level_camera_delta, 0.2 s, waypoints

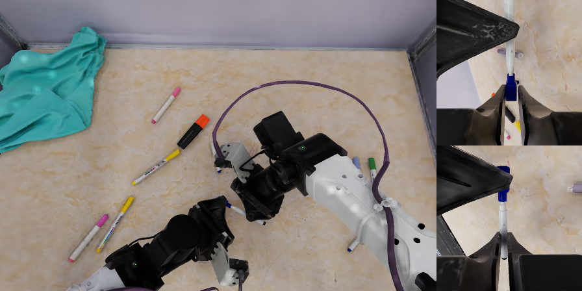R 64 666 102, -54 83 -18, 40 44 80, 8. L 4 668 118, 71 53 46, -28 81 -51, 13. Camera 747, 0 93 36, 100 1 0

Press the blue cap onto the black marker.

R500500500500499500492 L501500499500499500487
